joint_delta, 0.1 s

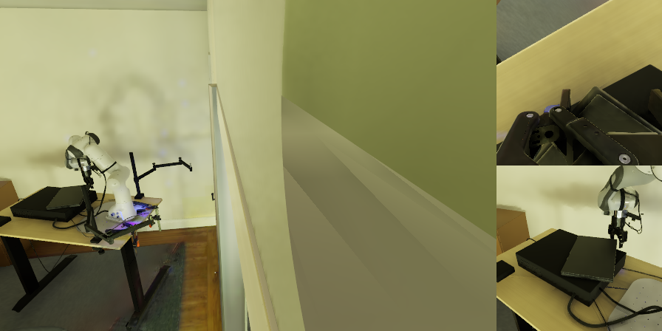R joints 13 -32 137 -116 32 129 -111, 501 -262 -1, -7 10 -99, -87 48 11, 75. Camera -1207 1595 1154, 14 -90 -41, -99 -15 0

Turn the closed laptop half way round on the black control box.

R545560491421500519522501
